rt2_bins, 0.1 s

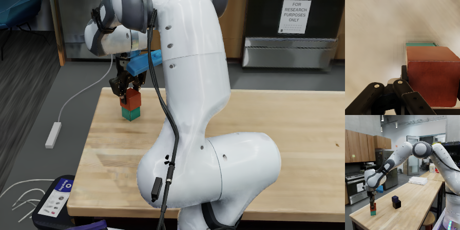R 585 292 76, -2 -1 -100, -81 59 1, 51. Camera -549 -15 844, 80 12 -58, 15 -99 0

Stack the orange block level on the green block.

0 128 128 128 128 128 128 223
